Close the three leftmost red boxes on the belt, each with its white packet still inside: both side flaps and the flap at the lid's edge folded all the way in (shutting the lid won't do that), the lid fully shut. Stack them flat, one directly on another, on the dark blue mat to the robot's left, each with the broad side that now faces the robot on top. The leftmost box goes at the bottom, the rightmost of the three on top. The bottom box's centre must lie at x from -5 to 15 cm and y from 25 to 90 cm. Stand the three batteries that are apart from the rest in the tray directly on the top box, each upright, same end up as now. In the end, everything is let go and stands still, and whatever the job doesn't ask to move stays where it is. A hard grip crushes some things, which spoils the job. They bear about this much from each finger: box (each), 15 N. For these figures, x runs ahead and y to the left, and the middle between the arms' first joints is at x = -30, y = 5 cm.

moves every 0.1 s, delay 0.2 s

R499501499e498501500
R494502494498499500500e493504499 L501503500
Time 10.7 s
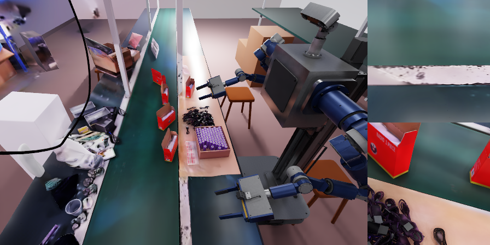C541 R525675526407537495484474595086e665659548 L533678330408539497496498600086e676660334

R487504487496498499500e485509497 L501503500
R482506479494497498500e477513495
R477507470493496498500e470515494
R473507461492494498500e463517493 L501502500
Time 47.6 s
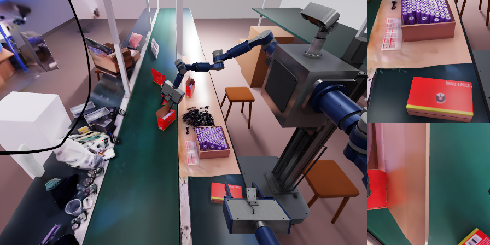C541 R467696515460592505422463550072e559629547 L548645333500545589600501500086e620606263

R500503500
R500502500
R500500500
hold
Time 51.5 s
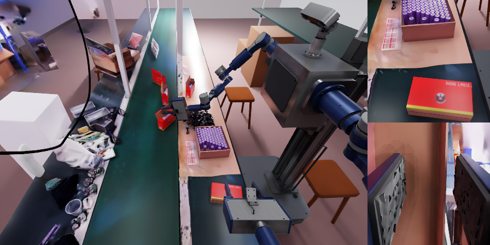C541 R463693499410534527470406518031e571648536 L548645333500545589600501500086e620606263

R496497502479501468500
R495498504479501469500
R495501502479501470500
R497508501484501477500
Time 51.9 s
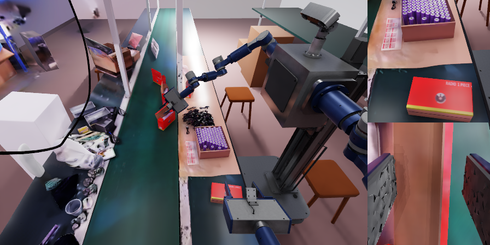C541 R462693500435575511434437540039e563637542 L548645333500545589600501500086e620606263

R500512497488501484500
R506506495494501492500
R511497492
R512494491
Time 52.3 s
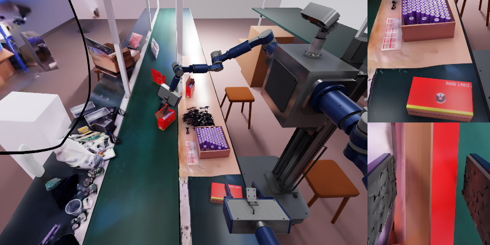C541 R462696501461592495420468550039e556627539 L548645333500545589600501500086e620606263

R513496493
R517500489500499500511
R521504487500499500511
R521509487500500500519
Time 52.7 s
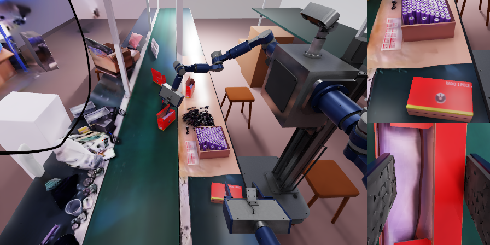C541 R467694496461592494420469551043e557629540 L548645333500545589600501500086e620606263

R520512488500500500516
R516513491500500500519
R512511493501500500514
R507509496501500500505
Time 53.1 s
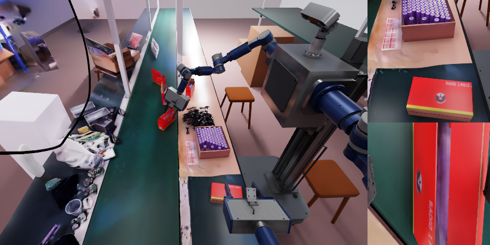C541 R475697491461592493419470551070e560633542 L548645333500545589600501500086e620606263

R503509499
R502506499
hold
hold
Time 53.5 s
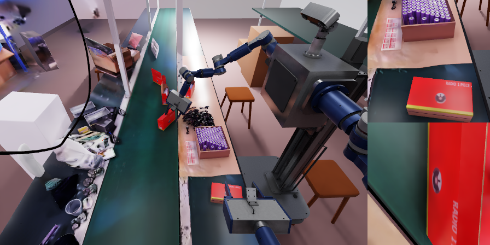C541 R478701490461592494420469551079e561635542 L548645333500545589600501500086e620606263

hold
R500501500
R500503500
R500503500
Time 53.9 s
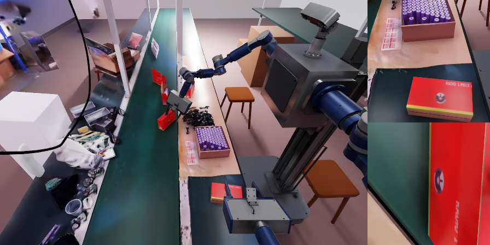C541 R478701490461592494420469551079e561636542 L548645333500545589600501500086e620606263

R500503500
R500502500
R500502500
R500502500
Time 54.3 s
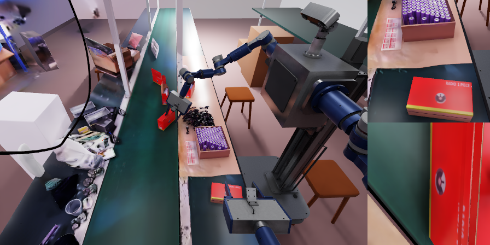C541 R478702490461592494420469551079e562636542 L548645333500545589600501500086e620606263

R500502500
R500503500
R500503500
R500502500
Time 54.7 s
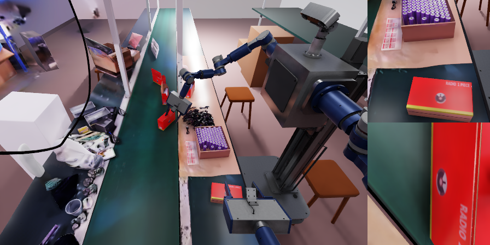C541 R478703490461592494420469551079e562636541 L548645333500545589600501500086e620606263

R500500500
hold
hold
R501499500
R501498501
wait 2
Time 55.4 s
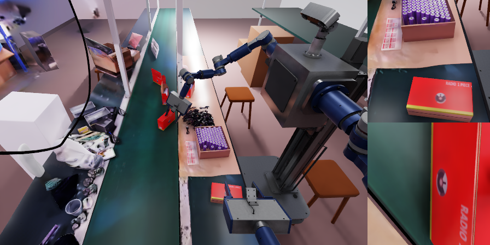C541 R478703490461592494420469551079e562636541 L548645333500545589600501500086e620606263

hold
R497493503497500499500
R493486506494499498500
R484486514491499496500
R477489520489499495500
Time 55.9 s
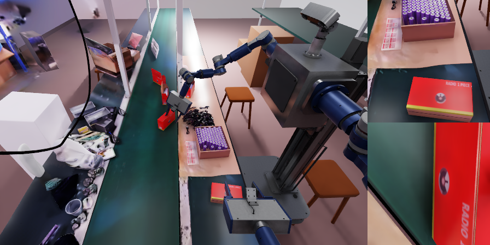C541 R478702490462592492419472551079e562636542 L548645333500545589600501500086e620606263

R482504516493500497495
R489518508498501500495
R494524504500500500492
R494523503500500500493
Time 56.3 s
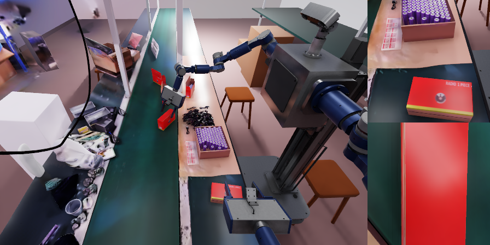C541 R470700497466592481417481553076e560632544 L548645333500545589600501500086e620606263

R500512500499500499492
R506502496499500499494
R505498496499500499492
R502496499499500499494
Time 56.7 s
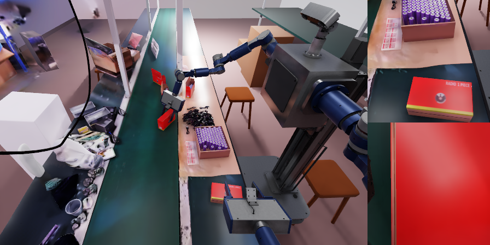C541 R469708497467592481417482553066e560633542 L548645333500545589600501500086e620606263

R502497500499500498492
R502497499499500498494
R500498499499500498492
R499499500499500498494
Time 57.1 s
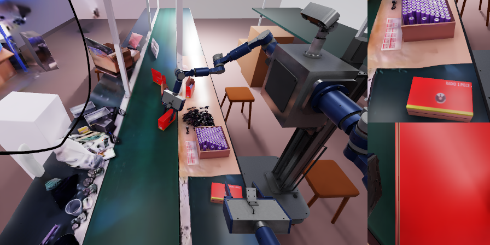C541 R471707497469593479417484553057e560633542 L548645333500545589600501500086e620606263

R500499500499500499492
R500499500500500500492
R500500500500500500493
R500500500500500500495
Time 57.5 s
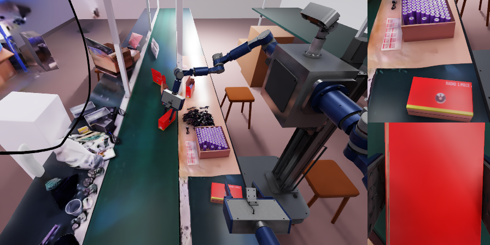C541 R471706496471593478416487553046e559632542 L548645333500545589600501500086e620606263

hold
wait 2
R500496500500500500507
R501492500
R501485500
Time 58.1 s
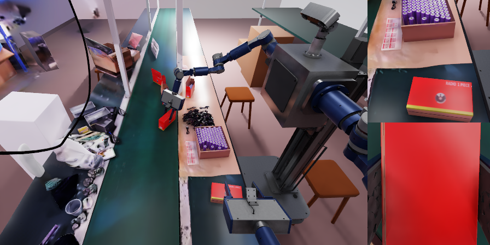C541 R471706496471593478416487553044e559632542 L548645333500545589600501500086e620606263

R502480500
R504476501
R506475502
R506479502
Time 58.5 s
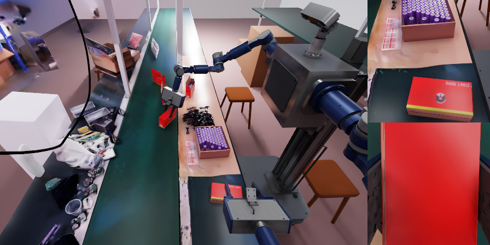C541 R472699496471593478416487553044e559631544 L548645333500545589600501500086e620606263

R506483501
R503491501
R500498500
hold
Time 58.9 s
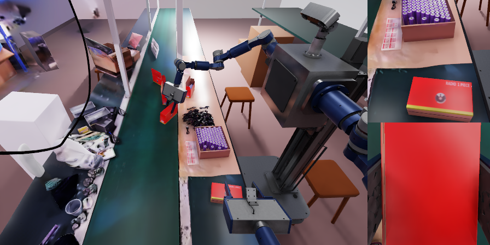C541 R474692497471593478416487553044e559629547 L548645333500545589600501500086e620606263

hold
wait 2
R504493495497502499500
R508487489495504498500
R518481472493506497500
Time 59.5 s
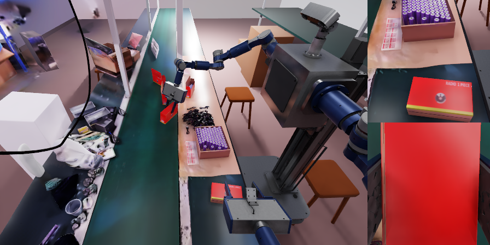C541 R475691496472593478416487553044e559629547 L548645333500545589600501500086e620606263

R527478457492508496500
R532480446490509495500
R534484442489510495500
R536488440488510495500
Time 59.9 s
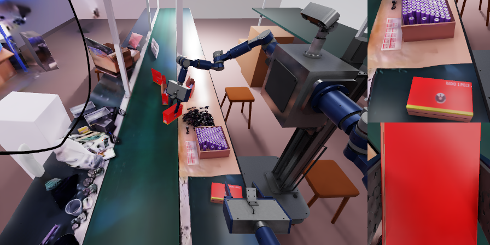C541 R483683483473592471423498564044e560631546 L548645333500545589600501500086e620606263

R536491440487511494500
R535493440486512494500
R534493439486512494500
R535495438486513493500
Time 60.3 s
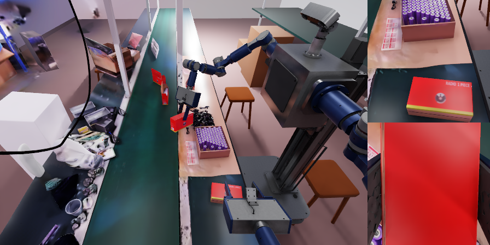C541 R498678458475588459436517575044e562638538 L548645333500545589600501500086e620606263

R535496438485513493500
R535497438485513494500
R535498438485513494500
R535500438485513493500
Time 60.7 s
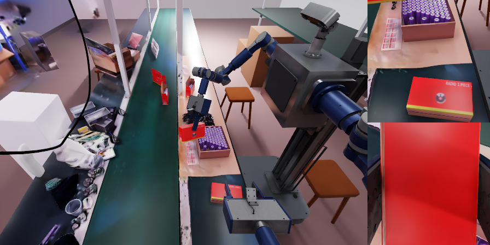C541 R512676433473580446455539580044e569648526 L548645333500545589600501500086e620606263

R534501438486513493500
R534502438486513494500
R535503438486512494500
R534506438487511494500
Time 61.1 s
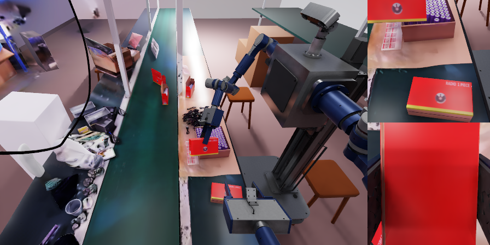C541 R526676407469570436476559577044e582657510 L548645333500545589600501500086e620606263

R533507437488511494500
R533513439489510495500
R532516440489509495500
R526524451491508496500
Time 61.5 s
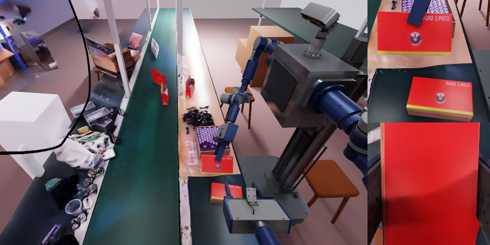C541 R540679381462561430495574567044e600661494 L548645333500545589600501500086e620606263

R520529461492507497500
R511525479496504498500
R505517492
R500508498
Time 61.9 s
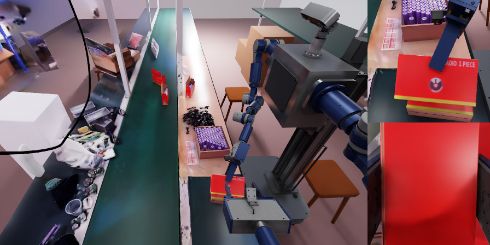C541 R550690363458555428506581558044e613660483 L548645333500545589600501500086e620606263

R500502499
hold
hold
hold
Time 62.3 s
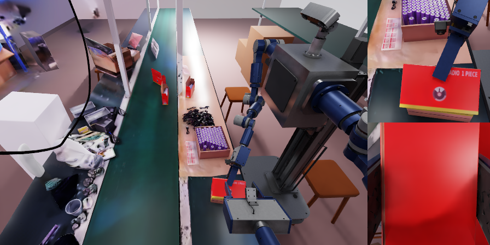C541 R551694361458555428506581558044e615659483 L548645333500545589600501500086e620606263

R501501500500500501500
R502502499500500502500
R502503499500500502500
R502504500500500502500
R502504500500500503500
R502504500
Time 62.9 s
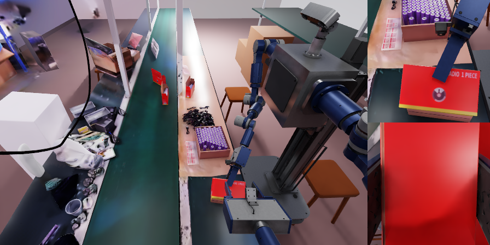C541 R551695361456553428504582558044e615660483 L548645333500545589600501500086e620606263

R502503500
R501503500
R500503500
R500503500
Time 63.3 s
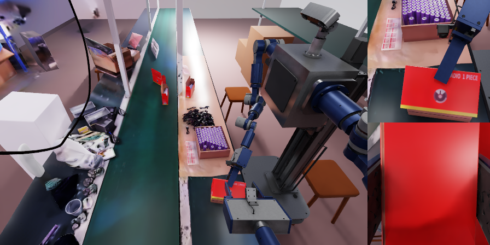C541 R552696361455552428502582558044e616660483 L548645333500545589600501500086e620606263

R500503500
R500503500
R500503500
R500500500
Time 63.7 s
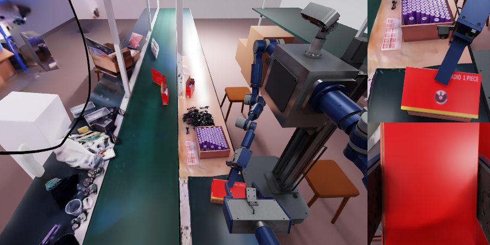C541 R552696361455552427503582557044e616660483 L548645333500545589600501500086e620606263

R500500500
hold
hold
R500500500500500500516
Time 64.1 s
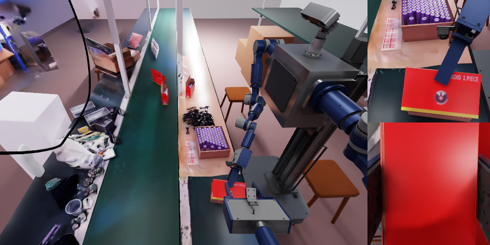C541 R552696361455552427503582557044e616660483 L548645333500545589600501500086e620606263

R500500500500500500516
R500500501500500500522
R500499501500500500516
R501499503500500500515
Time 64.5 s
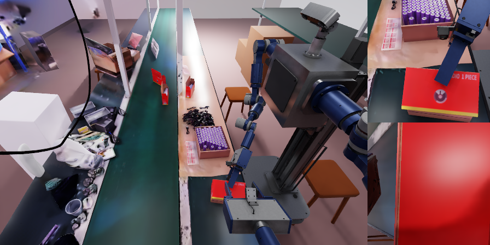C541 R552697361455552427503582557065e616660483 L548645333500545589600501500086e620606263

R501500505500500500511
R501501508
R501500509
R501500511
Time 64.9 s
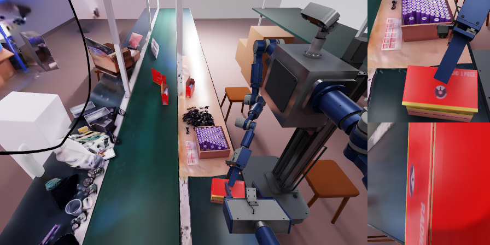C541 R552697362455552428503582557085e617661484 L548645333500545589600501500086e620606263

R501500512
R502498514
R502496516
R499484519
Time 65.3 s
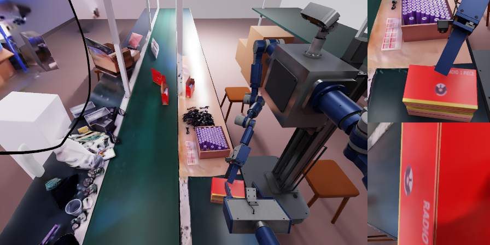C541 R552696367455552428503582557085e617663489 L548645333500545589600501500086e620606263

R496472521
R489464533
R482462545
R477466552506496501500
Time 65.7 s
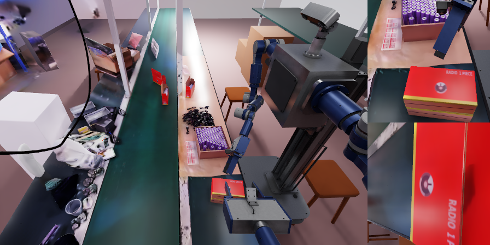C541 R551688376455552427503582557085e616665495 L548645333500545589600501500086e620606263

R476471555511493502500
R473476558513491503500
R473481559515489504500
R471485561517488504500
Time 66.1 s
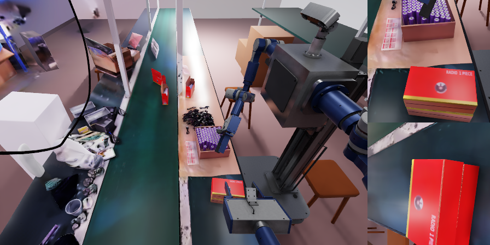C541 R542675397459559430497576565085e603666505 L548645333500545589600501500086e620606263

R471487561518488504500
R471490561520487504500
R471492562521486504500
R471494563521485505500
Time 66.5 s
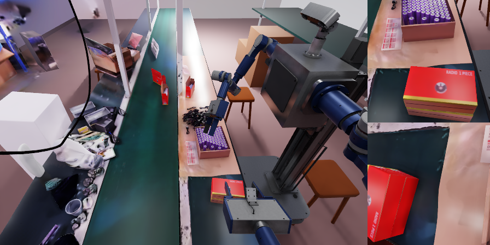C541 R530669423468574441480556580085e581658517 L548645333500545589600501500086e620606263

R471496563522485505500
R470498563523485505500
R471499562523484505500
R471501563524484504500
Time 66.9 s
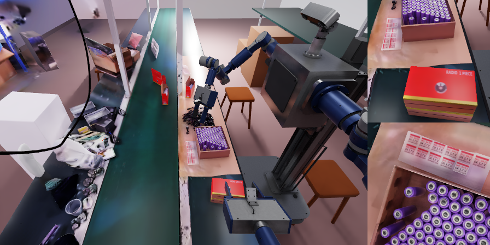C541 R517667449473588460457526586085e565643529 L548645333500545589600501500086e620606263

R471503564524484505500
R471505563524484505500
R471506563524485505500
R471507563524485505500
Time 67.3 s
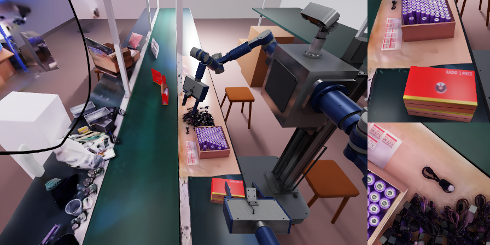C541 R505668475473595486435493576085e557630539 L548645333500545589600501500086e620606263

R472509563523485505500
R472511563522486505500
R472513562521486504500
R473515561520487504500
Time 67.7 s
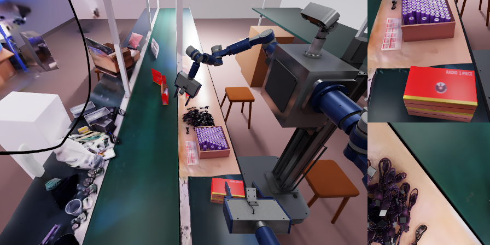C541 R493672501466593511421465551085e556622549 L548645333500545589600501500086e620606263

R474517561519488504500
R474521560518488504500
R474524559517489504500
R479526550515491503500
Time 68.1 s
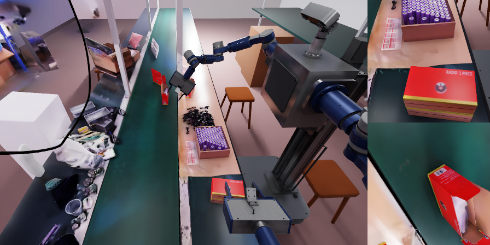C541 R480679527456585530417449522085e560620558 L548645333500545589600501500086e620606263

R483526541513492502500
R490521525508494501500
R495515513503497500500
R498507505
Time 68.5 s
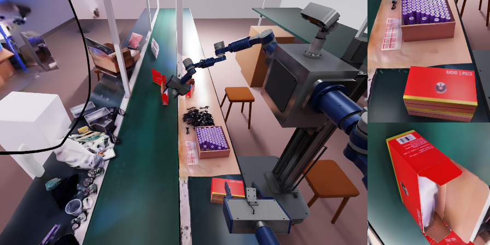C541 R471689546448575540418443500085e564622563 L548645333500545589600501500086e620606263

R500502501
hold
hold
R495494501500500501486
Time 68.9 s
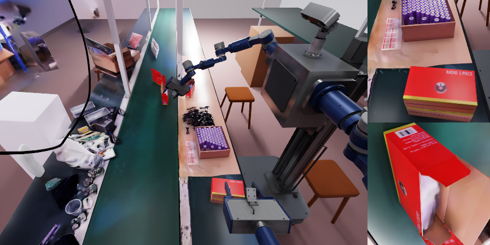C541 R470692548447575540418443497085e565622564 L548645333500545589600501500086e620606263

R490489501500500502486
R476478503500500503494
R465470505500500503500
R463482505500501503500
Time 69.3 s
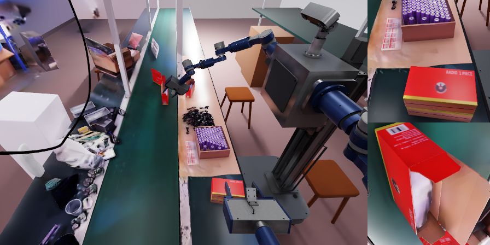C541 R467689549446574540419442497073e564621563 L548645333500545589600501500086e620606263

R467498505
R482510502
R496516499
R500515502
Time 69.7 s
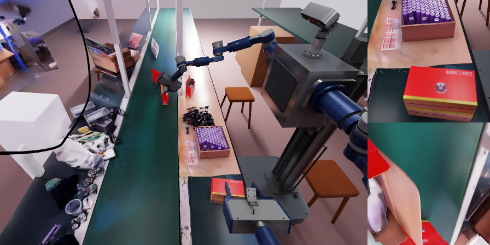C541 R454684551444572541420440497072e559619556 L548645333500545589600501500086e620606263

R500513506
R500507511
R500503514
R500500517
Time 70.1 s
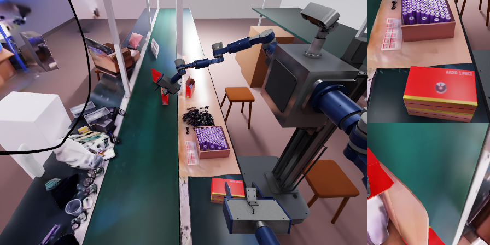C541 R453689553444572540421439497072e559621555 L548645333500545589600501500086e620606263

R500500517
R500501518
R499501518
R500500511
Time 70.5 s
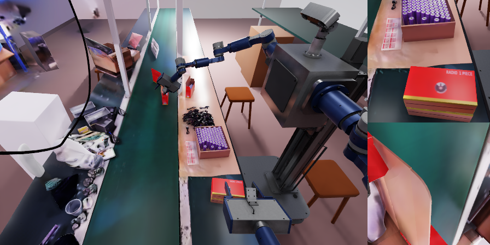C541 R453690559444572541421439497072e560620558 L548645333500545589600501500086e620606263

R500500503
hold
hold
R500501500
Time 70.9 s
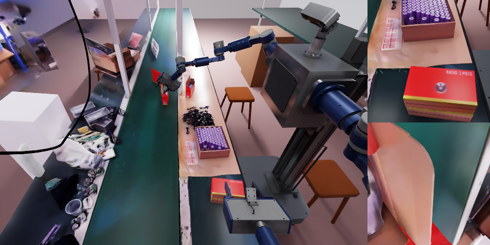C541 R453690563444572541421439497072e561620560 L548645333500545589600501500086e620606263

R500503500
R500504500
R500504500
R500503500
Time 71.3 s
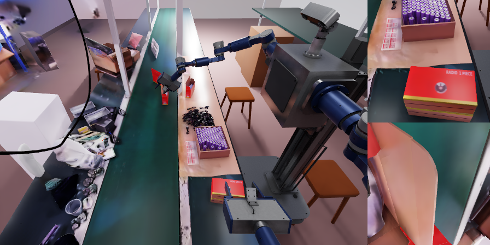C541 R453691563444572541420439497072e561620560 L548645333500545589600501500086e620606263

hold
R500502500
R500503500
R500502500
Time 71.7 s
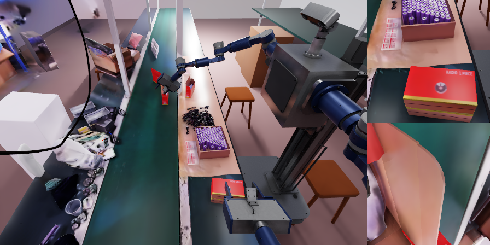C541 R453692563444572541420439497072e561621559 L548645333500545589600501500086e620606263

R500502500
R500502500
R500502500
R500502500
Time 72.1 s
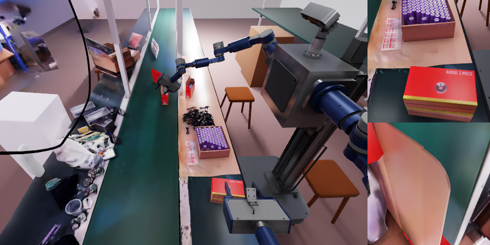C541 R453693563444572541420440497072e561621559 L548645333500545589600501500086e620606263

R500502500
R500502500
R500503500
R500502500
